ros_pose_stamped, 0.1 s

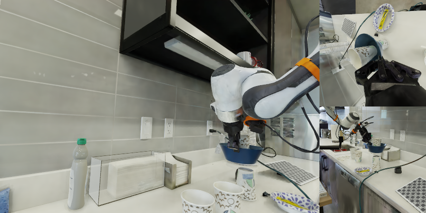R 528 -142 211, 14 -63 -76, -19 74 -65, 4. Camera 237 531 316, 75 -65 7, -66 -75 6
pose: {position: {x: 0.5283, y: -0.1421, z: 0.2110}, orientation: {x: -0.111, y: 0.932, z: -0.344, w: 0.032}}
gripper: {position: 0.0036}

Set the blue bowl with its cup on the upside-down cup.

pose: {position: {x: 0.5133, y: -0.1607, z: 0.2079}, orientation: {x: -0.123, y: 0.929, z: -0.346, w: 0.046}}
gripper: {position: 0.0002}
